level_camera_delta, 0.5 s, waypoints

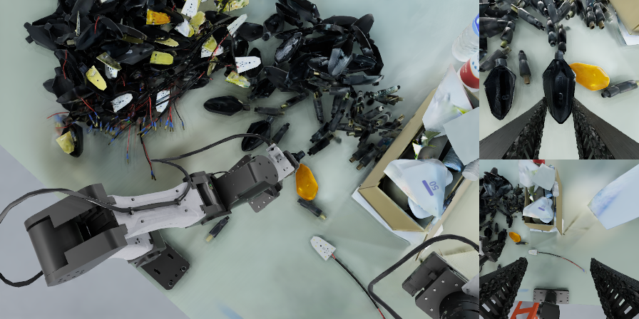R 312 745 -8, 28 89 37, 77 2 -63, 94. L 70 1020 215, 53 76 38, 58 0 -82, 37. Camera 1052, 0 97 24, 100 0 0

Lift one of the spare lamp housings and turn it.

R500500500 L510453492465482503489
